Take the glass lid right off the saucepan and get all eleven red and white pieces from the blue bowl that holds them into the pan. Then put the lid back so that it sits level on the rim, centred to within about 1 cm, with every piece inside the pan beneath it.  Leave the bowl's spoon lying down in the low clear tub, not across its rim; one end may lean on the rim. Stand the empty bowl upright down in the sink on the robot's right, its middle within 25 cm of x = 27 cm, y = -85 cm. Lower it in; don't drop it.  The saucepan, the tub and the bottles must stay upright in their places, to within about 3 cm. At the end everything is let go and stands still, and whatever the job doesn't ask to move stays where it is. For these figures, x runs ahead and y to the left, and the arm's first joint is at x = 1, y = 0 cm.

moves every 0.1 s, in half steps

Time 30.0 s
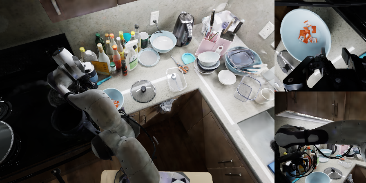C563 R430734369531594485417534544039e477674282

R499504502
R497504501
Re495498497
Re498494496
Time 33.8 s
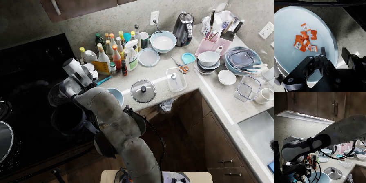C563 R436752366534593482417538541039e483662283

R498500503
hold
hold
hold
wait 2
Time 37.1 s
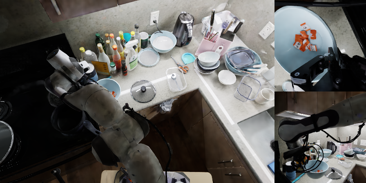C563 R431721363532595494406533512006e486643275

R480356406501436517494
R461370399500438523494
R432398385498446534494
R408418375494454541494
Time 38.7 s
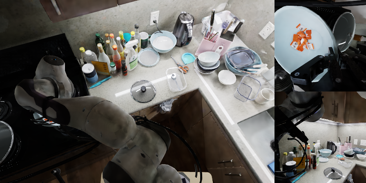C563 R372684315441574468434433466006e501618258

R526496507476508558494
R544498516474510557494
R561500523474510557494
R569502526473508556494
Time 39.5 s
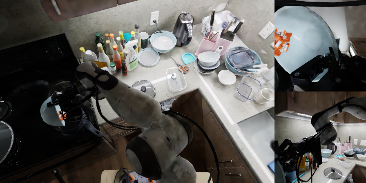C563 R390685323412518456484402491006e518622268

R567508525471504550494
R553504521475504544494
R530498509483504527494
R510490499488504516494
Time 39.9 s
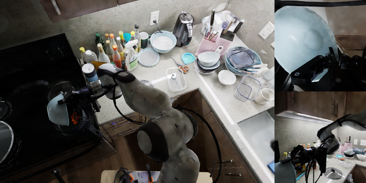C563 R398688327410496456504400500006e525630277

R497484493491502506494
R494480491494502501494
R494482494
R499486497
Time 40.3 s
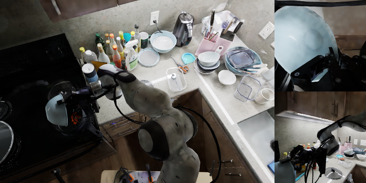C563 R397687327411493456507400502006e525631278

R501490498
R504494498
R505498496
R504502493
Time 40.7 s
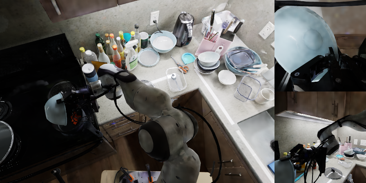C563 R398686327410492457508400503006e525630277

R504504493
R501504494
R499504497
hold
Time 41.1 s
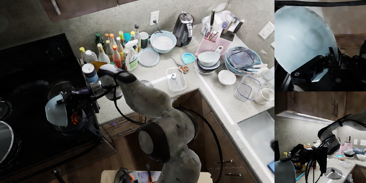C563 R398686326410493456506400503006e525629276

hold
R498502503
R498502503
R498502503
R498502503
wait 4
R502478504506500490494
R507456504512500477494
R534426509523500455494
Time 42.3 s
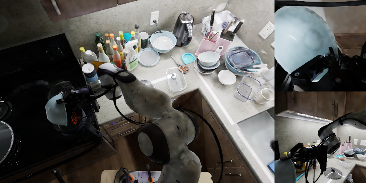C563 R398684327410497457502400502006e525626273

R562406510532500433494
R618430511538500420494
R661460512540502416494
R697496511536504419494
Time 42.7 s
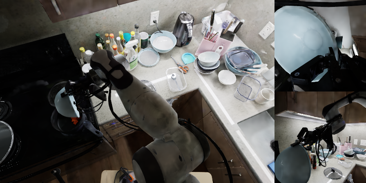C563 R412673331415535461468406485006e522613255

R718522508531504423494
R725536505527504425494
R723538501525504426494
R718534500525504426494
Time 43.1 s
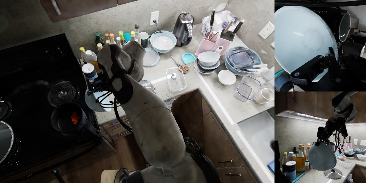C563 R443677335433569472437427473006e519606239

R716530499526502427494
R716528497525502429494
R717526495524502430494
R717526490522502434494
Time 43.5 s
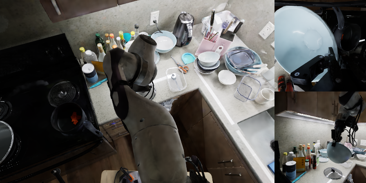C563 R474680336460590483416457468006e515604229

R719526492523502436494
R718526493522502441494
R717528490522500445494
R718528486519498450494
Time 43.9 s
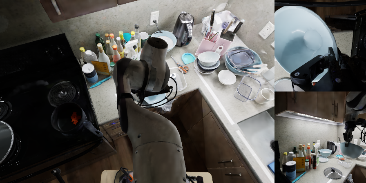C563 R501683336484598493406482469006e513604221

R718528482518496452494
R717526479516496456494
R715524475514494459494
R713524471511494462494
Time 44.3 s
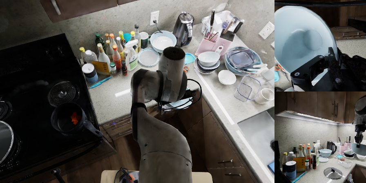C563 R536687334506600502404507472006e511604215

R711524470509494463494
R710524467507494466494
R707524465506494468494
R705522464505494473494
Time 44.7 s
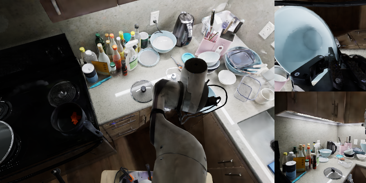C563 R567690330521598506406522476006e512603214

R703522463504494474494
R703524463501494475494
R702528465499494478494
R703530468498494480494
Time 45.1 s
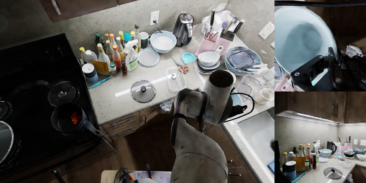C563 R593692324530595509407532479006e516603215

R704532470497494482494
R705532471497494482494
R708530475497494482494
R711528477495494481494
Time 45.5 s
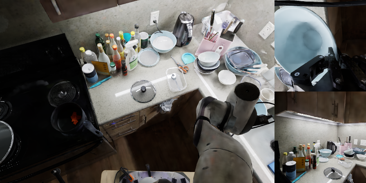C563 R624696315539592511410540484006e526603222

R715528479495494481494
R716530481495492481494
R719532480495492481494
R716532481493494481494
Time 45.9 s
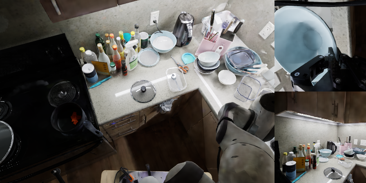C563 R650698310545589512412546486006e537605228

R714534481493494481494
R685530489493492484494
R657530496492492486494
R604524507494490491494
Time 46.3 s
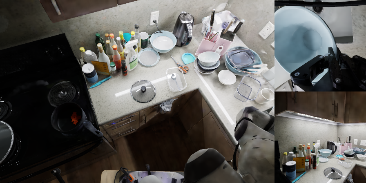C563 R678701304552585511416553489006e551610236

R562518514493490493494
R533514518493490496494
R520510517492490498494
R515510514492490498494
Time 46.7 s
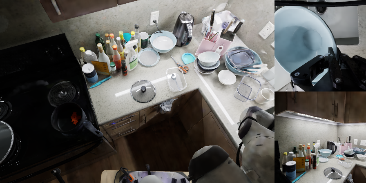C563 R682701305553584511417554488006e555612238

R513514513492490498494
R512516512494492499494
R509512508496494500494
R507506504
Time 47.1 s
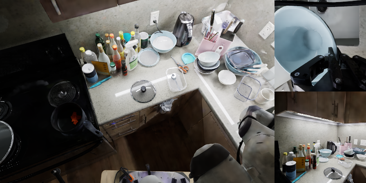C563 R683703306553584511417554484006e556613239

hold
hold
R498496496
R498498496
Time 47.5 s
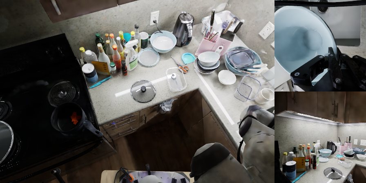C563 R684703307553584511418554483006e557613239

R496498495
R496498495
R496498495
R496498495
R495498497
R495498497
R495498497
R495500497
R495500497
R495502497
R497502498
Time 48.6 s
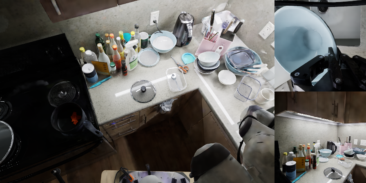C563 R684703306553584511418554483006e557613239

hold
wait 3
R519522500498500503494
R538544500499500506494
R573586500497498512494
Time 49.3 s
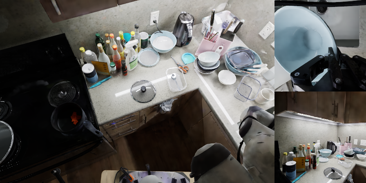C563 R684705305552585510417553483006e559615240

R606620504496496518494
R626648512496496521494
R635666517496494521494
R625680523497494520494
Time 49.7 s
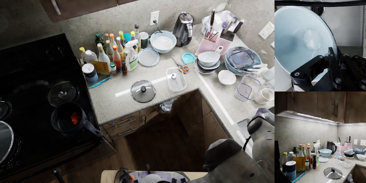C563 R697724302544589508413545481006e573626244

R613688527498496518494
R593692529501496514494
R577696528502498513494
R557698526502498508494
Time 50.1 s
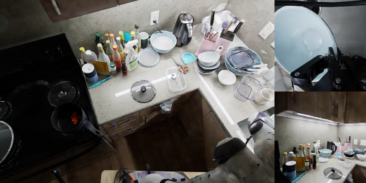C563 R708751303538592507410538479006e588645248

R542700523503498507494
R533688523
R529674522
R528634520507498497494
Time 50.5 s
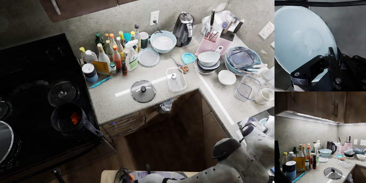C563 R709777304535594506409535478006e595663251

R527600517505498496494
R524568515505500496494
R522550514
R519534512
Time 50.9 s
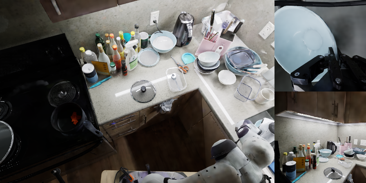C563 R710787304536593507409536478006e596673252

R517526510
R514520508
R512518507
R509518508
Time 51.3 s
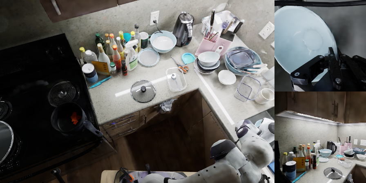C563 R711787305536593507410537478006e597675252

R507518507
R506518506
R504514505
R503506502
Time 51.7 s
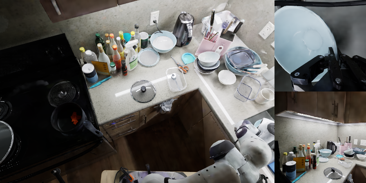C563 R712790306537593508410537478006e597677252

hold
hold
hold
R497498501
R496498500
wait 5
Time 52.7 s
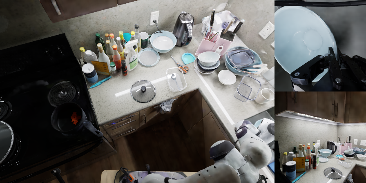C563 R713790306537593508410538479006e597678252

R497498498499498502530
R497498498499498502530
R497498498499500502528
R497500498499500502520
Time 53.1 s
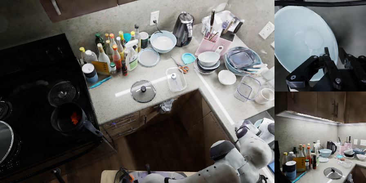C563 R713789306537593509410538479029e597677252

R484476495499500502511
R474450493
R458398488
R446354485
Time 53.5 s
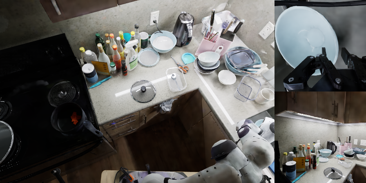C563 R712782306537592509410538479036e596670251

R438318483
R433300480
R418300480497500505500
R407308480495500509500
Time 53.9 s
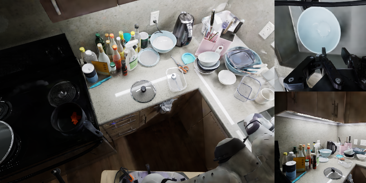C563 R707753307539592511411540478036e588647249

R373338492494498510500
R346362506493496512500
R317408523493496512500
R299442533490496513500
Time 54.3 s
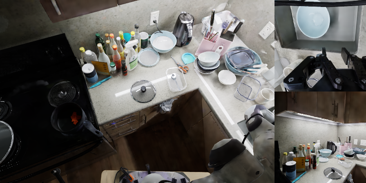C563 R688731312534593511410536474036e575628245

R290472540490496513500
R291486543491496511500
R296490541491496511500
R302488540490496508500
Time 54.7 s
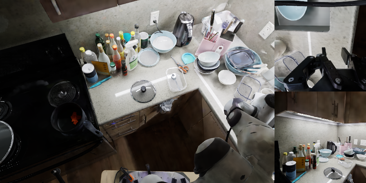C563 R657730322527596511410529467036e561617244

R308486541490498508500
R313484545491498506500
R317486549493498507500
R319490553493498507500
